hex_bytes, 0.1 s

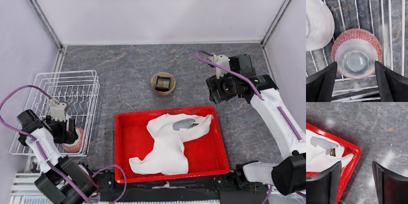R 226 758 452, -30 80 52, 87 0 50, 56. L -382 871 333, 16 83 53, 98 -7 -18, 63. Camera 957, -3 87 48, 100 3 0

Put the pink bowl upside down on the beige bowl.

80080080080080080055F8007FA7FE8058057F74CD
